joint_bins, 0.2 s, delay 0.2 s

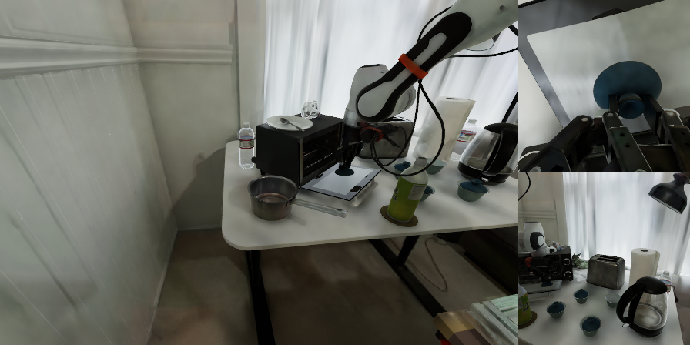R joints 29 30 -6 -115 -2 150 5, 575 238 70, 8 -2 -100, -35 93 -5, 27. Camera -75 690 433, 86 -16 -48, -17 -98 1

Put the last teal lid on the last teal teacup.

124 115 119 115 128 131 136 0
